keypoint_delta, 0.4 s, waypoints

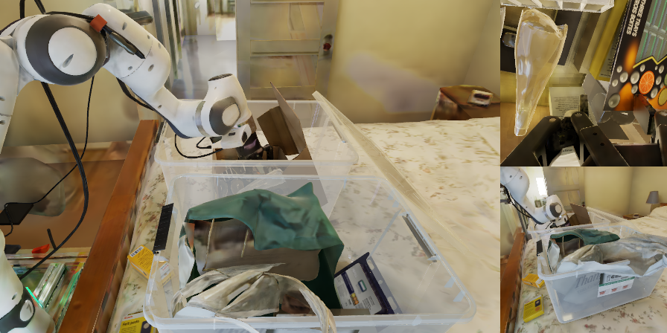R 34 625 862, 33 94 -5, 84 -27 48, 49. Camera 661, 0 56 83, 100 0 0

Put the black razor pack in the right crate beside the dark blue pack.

R503502505512498507500497503
